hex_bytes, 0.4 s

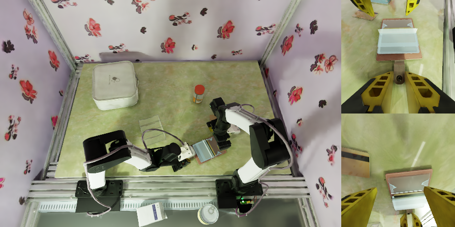R 225 936 398, -3 100 -6, 32 -5 -95, 90. L 81 959 310, 71 65 27, 36 0 -93, 20. Camera 972, 0 87 50, 100 0 0

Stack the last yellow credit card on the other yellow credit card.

74F8C38347FF806777073800800800800800800D39
